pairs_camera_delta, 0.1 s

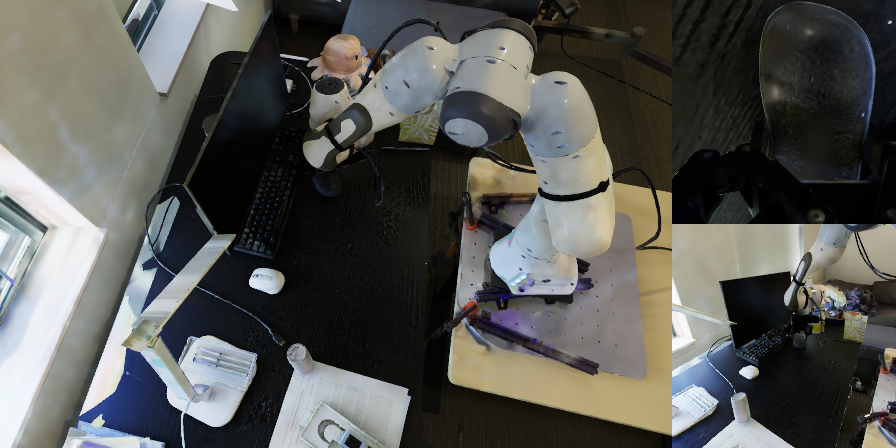R -41 -154 1285, -8 48 87, -93 29 -24, 70. Camera 1102, 1 -46 -89

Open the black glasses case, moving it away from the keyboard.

position x=+1 y=+0 z=-3 rotation rx=-0.1 ry=+0.0 rz=+0.1 grip=-40
